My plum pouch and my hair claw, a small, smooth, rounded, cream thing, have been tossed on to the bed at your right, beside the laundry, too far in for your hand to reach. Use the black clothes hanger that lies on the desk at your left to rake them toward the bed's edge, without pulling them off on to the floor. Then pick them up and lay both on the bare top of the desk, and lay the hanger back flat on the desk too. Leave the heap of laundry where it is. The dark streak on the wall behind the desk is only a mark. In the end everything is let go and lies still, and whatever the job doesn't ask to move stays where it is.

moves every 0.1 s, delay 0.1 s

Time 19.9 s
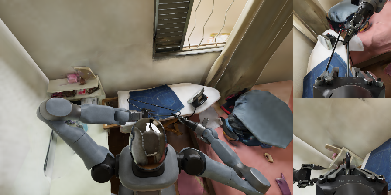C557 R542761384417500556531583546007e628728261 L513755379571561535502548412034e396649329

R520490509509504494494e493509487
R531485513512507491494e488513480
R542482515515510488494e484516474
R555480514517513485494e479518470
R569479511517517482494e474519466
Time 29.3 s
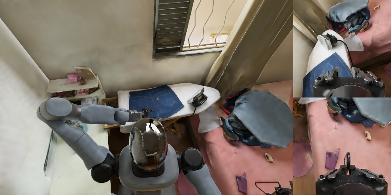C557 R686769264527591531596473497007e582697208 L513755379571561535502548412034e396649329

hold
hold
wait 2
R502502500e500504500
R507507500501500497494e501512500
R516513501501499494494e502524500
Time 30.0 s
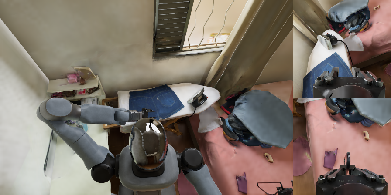C557 R688768264528591531596472497007e582700208 L513755379571561535502548412034e396649329

R521520501501498492494e503535501
R527525504501498490494e505544505
R531530509501498489494e506552509
R534531515502498488494e507558514
R535532521502498487494e506562520
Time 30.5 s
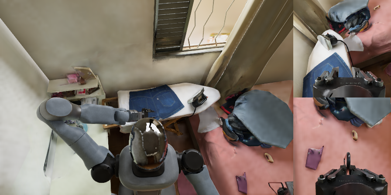C557 R701780265543585531589455500007e584720211 L513755379571561535502548412034e396649329

R534531526502498486494e506563525
R533529533502497486494e505562532
R531526537502497487494e506559537
R529522542502497487494e505554541
R526518544502498487494e504549544
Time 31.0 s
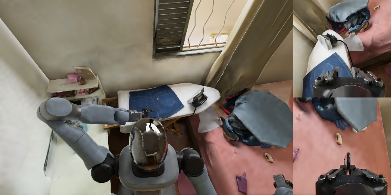C557 R719794278562571534574433504007e587750226 L513755379571561535502548412034e396649329

R522514545502498489494e504542544
R519509543502497490494e504535543
R516504539502498491494e504528539
R512503533502499494494e503521533
R508501527501498495494e503514525
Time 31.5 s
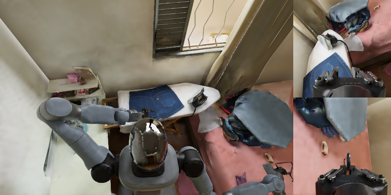C557 R730799299573557537559420505007e588769246 L513755379571561535502548412034e396649329

R505500517501499497494e502508515
R502501507e501503506
R501500502
hold
hold
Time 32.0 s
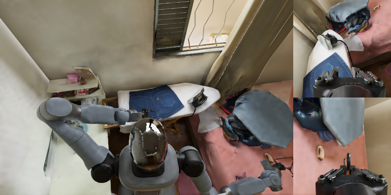C557 R731799303575555538557418505007e589772251 L513755379571561535502548412034e396649329

hold
R499501501500499503494
R498502502500498506494
R497501503500497509494
R495502503500497511494
R496502503500497512494
R496503502500497513494
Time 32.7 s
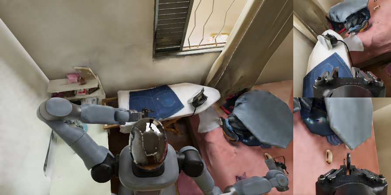C557 R729800305564565542569428507007e594769252 L513755379571561535502548412034e396649329

R492501499500498509494
R488499497499500505494
R485499497499500504494
R486497499500499503494
R491498498
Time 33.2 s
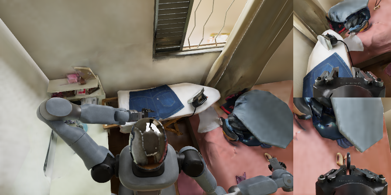C557 R723800305554573543578438509007e598766251 L513755379571561535502548412034e396649329

R490498498500500502494
R487497498
R486496497499500502494
R485496497
R486494498500500502494
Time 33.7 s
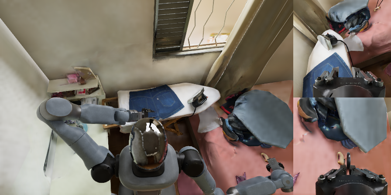C557 R717799304551575542580440510007e595766248 L513755379571561535502548412034e396649329

R487496498
R488495498500500502494e496494487
R486496497e496492484
R486497496498499502494
R485497497499499503494
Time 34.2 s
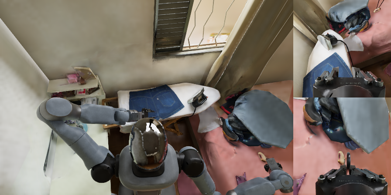C557 R711797304548577543582443509007e593765244 L513755379571561535502548412034e396649329

R485495498
R488497497499500502494
R487497498e496489483
R487495499500500502494e496486480
R485497495
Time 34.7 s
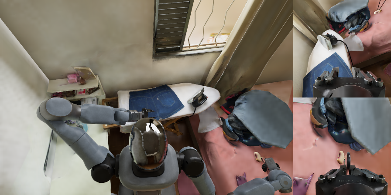C557 R705795303545578543584447510007e591763240 L513755379571561535502548412034e396649329

R485497497499500503494
R484497497499500503494e496489485
R488496498e497486483
R487498496499499502494
R486498497499500503494
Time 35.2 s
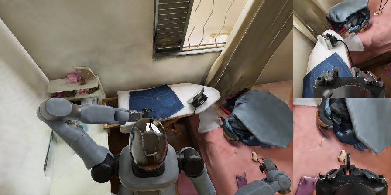C557 R698793302542581542586450510007e588758233 L513755379571561535502548412034e396649329

R486496497
R485496498500500502494e495484483
R484496497500499503494e496479480
R488498495498499502494
R488498497499500502494
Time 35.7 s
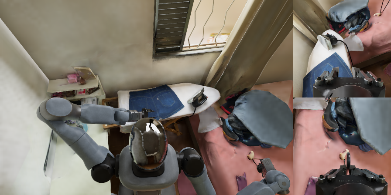C557 R691791301538582542588454510007e586753227 L513755379571561535502548412034e396649329

R485498498499500503494
R484497497e495482485
R485496497500500502494e495479482
R485498494498500503494
R488498497
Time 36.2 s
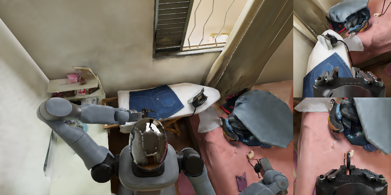C557 R684790300535584541590458510007e584747221 L513755379571561535502548412034e396649329

R487497499500499502494
R485497497500500503494e495484488
R485497496e495479486
R485498495498500502494
R484498497499499503494
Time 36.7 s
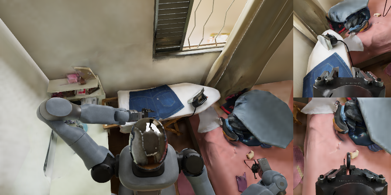C557 R677788299531586540592462511007e582741217 L513755379571561535502548412034e396649329

R487497498
R488497497499500502494e495485491
R486497498499500503494e496480489
R485498496
R484498496499500502494
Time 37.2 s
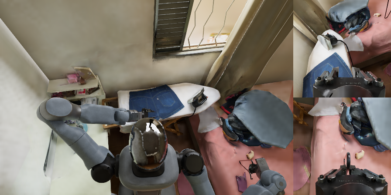C557 R670787299527588540593465512007e580735213 L513755379571561535502548412034e396649329

R484498497500500503494
R488497499e496483492
R497486498e501477492
R504475497499501499494
R505463502505502500494
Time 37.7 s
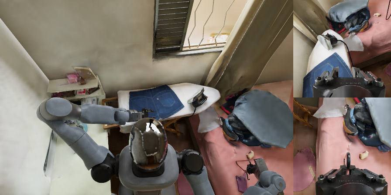C557 R666783298525588540594468511007e578730211 L513755379571561535502548412034e396649329

R499457506511501503494
R496461505515502506494e494490495
R493467504516502507494e490490493
R491471501515502508494
R490471504517502508494
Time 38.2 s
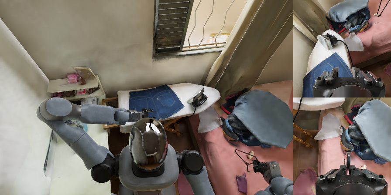C557 R663763302519579559597475502007e576727209 L513755379571561535502548412034e396649329

R491471505518502508494e489500496
R490471504517502509494e489493494
R491472502515502508494
R490471504516502508494
R490471505518502509494e489503498
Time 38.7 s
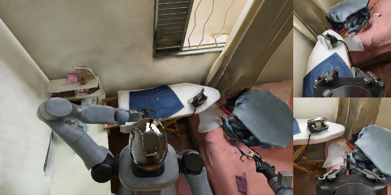C557 R657748306510559580599491495007e572729208 L513755379571561535502548412034e396649329

R490471505518502509494e488499496
R491474503516502508494
R490472505516501508494
R494483502510501505494e493502499
R498495499503501502494e496494497
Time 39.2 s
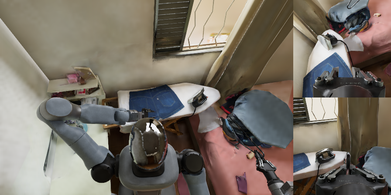C557 R652733309505533594599508492007e567734209 L513755379571561535502548412034e396649329

R500502498
R499500500
hold
R506506497497502497494e500498499
R524518487490507491494e500496499
R543527474482511485494e501494498
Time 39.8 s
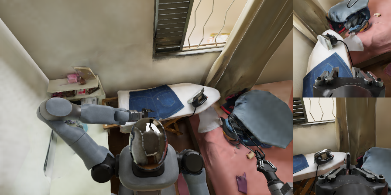C557 R655735307509536593599505488007e566732208 L513755379571561535502548412034e396649329

R552524464480513481494e501492498
R549516463481512482494e501493498
R532508473487507488494e501495499
R513501489495502495494e501497499
R503499498
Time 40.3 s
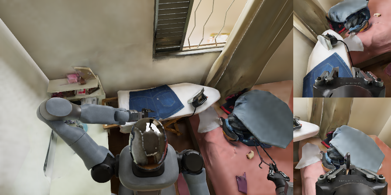C557 R675744293536555575593474474007e566729207 L513755379571561535502548412034e396649329

hold
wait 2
R505508502499501499494e502501501
R516530506493503498494e509502503
R527557513485503496494e519502505
R531573520480501492494e527501508
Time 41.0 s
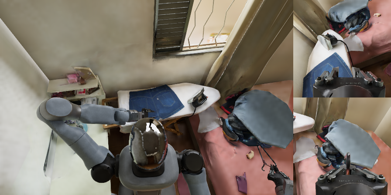C557 R681753293541560569591468473007e569729208 L513755379571561535502548412034e396649329

R531579524478499488494e530501510
R526574528477496485494e531501512
R518563533478492483494e531500513
R510548536482490483494e527500512
R503533532488490486494e520500510
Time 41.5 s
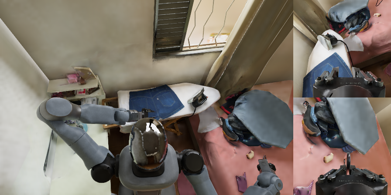C557 R697788305557569544578438496007e584729213 L513755379571561535502548412034e396649329

R499519522493493491494e512500506
R498508510497497497494e504500502
R498502503
hold
hold
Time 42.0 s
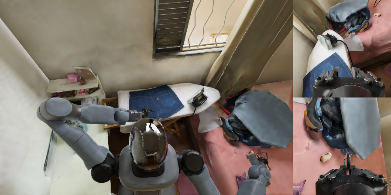C557 R697795312561567543571430509007e590729216 L513755379571561535502548412034e396649329

hold
R501504502500500502494
R502508502500499505494
R500512502500498509494
R499513501499498510494
R495507499499499506494
R490501498
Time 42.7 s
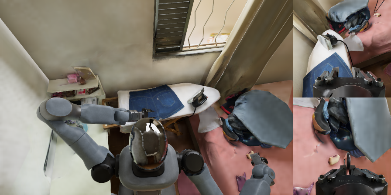C557 R696799313551574544579440511007e593728217 L513755379571561535502548412034e396649329

R485499498
R484498499
R489499499
R490499499500500501494
R487499498
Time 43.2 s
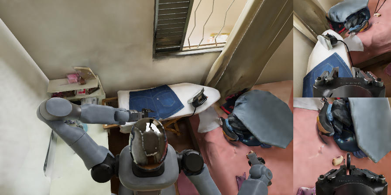C557 R690799313550574544579440511007e590727215 L513755379571561535502548412034e396649329

R485498498499500502494
R484498499
R490498500
R489499499
R487499498500501501494
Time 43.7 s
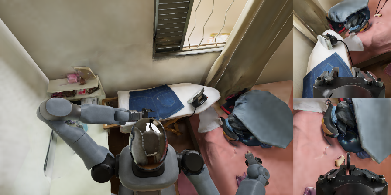C557 R684798313549576544580442511007e587726213 L513755379571561535502548412034e396649329

R485499498
R484498499500500502494
R489499499
R490498499
R487498498499500501494
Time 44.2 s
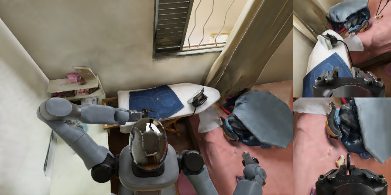C557 R678797312547576544582443511007e584725212 L513755379571561535502548412034e396649329

R485497499499500502494
R484497499
R489498499
R490499499500500501494
R487498499500500502494e497489496
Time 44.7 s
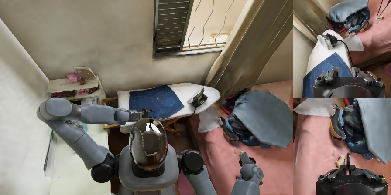C557 R671796312546578543583445511007e581723210 L513755379571561535502548412034e396649329

R485498498e496487495
R485498498499500502494
R489499499
R489498499
R487498498500500501494
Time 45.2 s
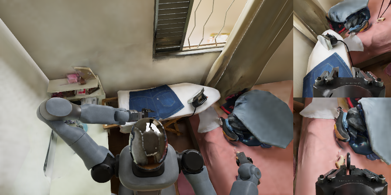C557 R665795312543579543584447512007e579720208 L513755379571561535502548412034e396649329

R485497499500500502494e496487496
R485497499499500503494e498484497
R490499498
R489498500
R487498499500500501494
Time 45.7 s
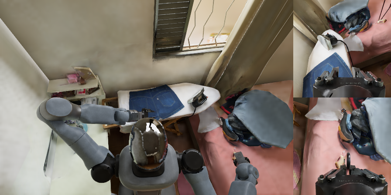C557 R659793312541581543586450512007e577715207 L513755379571561535502548412034e396649329

R485497499500500502494e496484497
R485497498500500503494e498481497
R489499498
R499487498500501500494
R506475498500501499494
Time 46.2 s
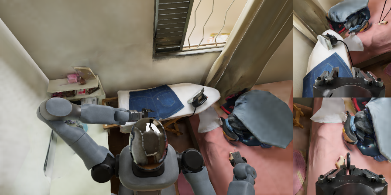C557 R653791312539582543587453512007e575710206 L513755379571561535502548412034e396649329

R510458497502501498494e496472498
R511448496504501499494e493469497
R508453494508500504494
R503462496513500509494
R504468493515502510494
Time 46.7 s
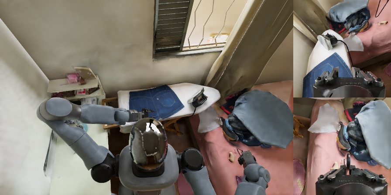C557 R655771312535579551589456507007e571702204 L513755379571561535502548412034e396649329

R502470495516502510494
R501472495516501510494
R501472495515501510494
R502472495515501510494
R501472496515501510494
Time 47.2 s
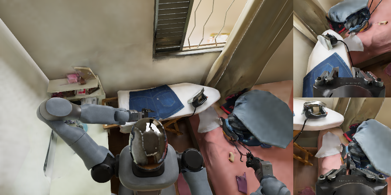C557 R654755311520567572597474497007e566708203 L513755379571561535502548412034e396649329

R501472495516501511494
R500472495516501511494
R501473495515502510494
R500473495515501511494
R500473495516501511494
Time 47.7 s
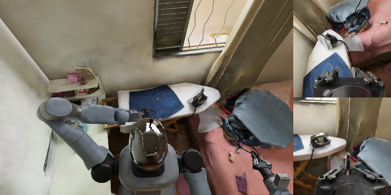C557 R652741310509547588600496492007e565714204 L513755379571561535502548412034e396649329

R501473496516501511494
R500485497509501506494
R502496498
hold
hold
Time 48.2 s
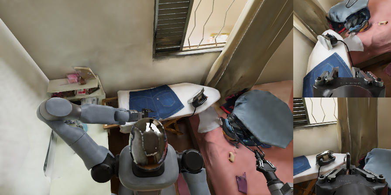C557 R652732309505532595599508492007e566719205 L513755379571561535502548412034e396649329

hold
R498501506501499501494e504500501
R492505523503495504494e515502503
R481511548505489507494e530505508
R467515569507484510494e542508514
R453517583509480514494e551509520
R438517591509478517494e559509528
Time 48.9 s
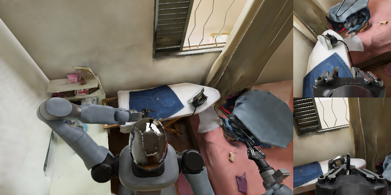C557 R643736330486523596597520509007e578721209 L513755379571561535502548412034e396649329

R423516591507476519494e563508536
R409514585504475521494e564506544
R400514576501475522494e563502551
R394515562497476521494e559498558
R394518546493477519494e553494561
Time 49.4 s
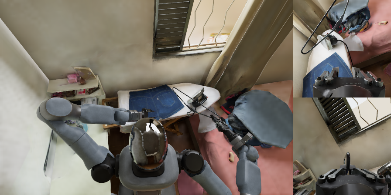C557 R601744374444501583572551548007e609724230 L513755379571561535502548412034e396649329

R398520531490479517494e546490563
R407522518488482514494e538486562
R419524506486484510494e530484558
R433525498486487507494e522484552
R448523494488490504494e515485543
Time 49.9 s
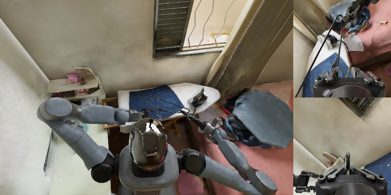C557 R554755387421498561538576552007e630718259 L513755379571561535502548412034e396649329

R463518493491493502494e510488532
R479510495494496501494e505493519
R492504497498498501494e502497508
R498502499
hold
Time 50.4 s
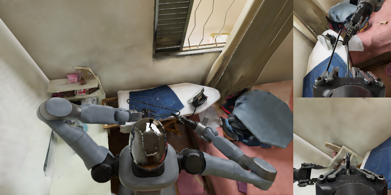C557 R541761384416501554531583546007e634714272 L513755379571561535502548412034e396649330

hold
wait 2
L503505501
L505510503
L507513503
L506509503
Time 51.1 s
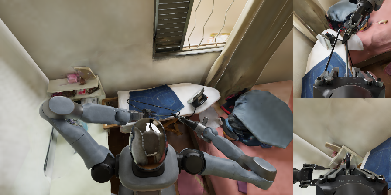C557 R541761384416501554531583546007e634714272 L514758379571562535502548412034e397650332

L506508503
L506508504
L506509504
L506508504
L506507503
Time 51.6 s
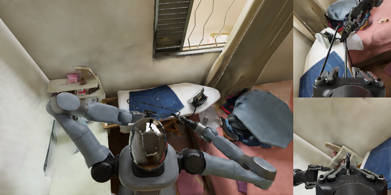C557 R541761385416501554531583546007e634714272 L517763381570562535502548412034e401652339

L505507503
L505506503
L504505503
L503503502
L504502502
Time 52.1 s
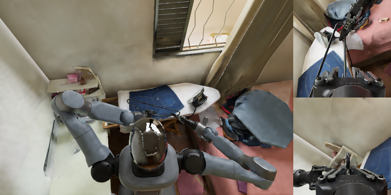C557 R541761385416501554531583546007e634714272 L519766382570562535502548412034e404654342

L505502502
L505502502
L504502503500499500500
L504502503
L503503503
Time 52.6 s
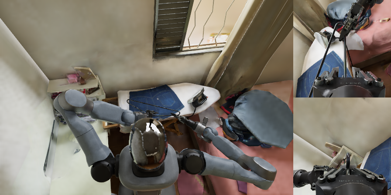C557 R541761385416501554531583546007e634714272 L521767382571561535502548412034e406655345

L502504503
L502504503
L502504503
L503503503
L503503503
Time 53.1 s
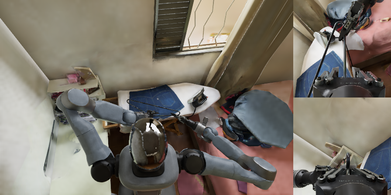C557 R541761385416501554531583546007e634714272 L522769383571561535503548412034e408656347

L503503503
L501503503
L500501502500500500466
L500501502500500500466
L500501502500500500477
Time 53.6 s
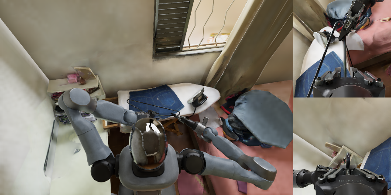C557 R541761384416501554531583546007e634714272 L523770384571561535502548412015e409657348

L499500501500500500494
L499500501501499500494
L499500501501499500494
hold
hold
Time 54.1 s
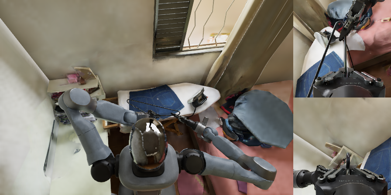C557 R541761385416501554531583547007e634714272 L523770384571561536503548412007e409657348

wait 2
R499500499500500500540
R499500499499500500540
R500500500499500500540
R500499500500500500537
R500500500500500500524
